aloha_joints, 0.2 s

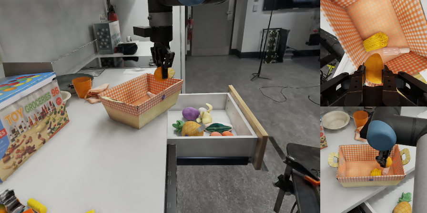R joints -208 -65 75 -99 -90 -78, 650 -186 337, 0 1 -100, 77 -64 -1, 23. Camera 379 456 557, 36 -81 -45, -92 -39 -4
[-3.622, -1.141, 1.310, -1.733, -1.564, -1.359, 0.27]

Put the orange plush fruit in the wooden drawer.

[-3.796, -1.224, 1.403, -1.752, -1.566, -1.200, 0.00]
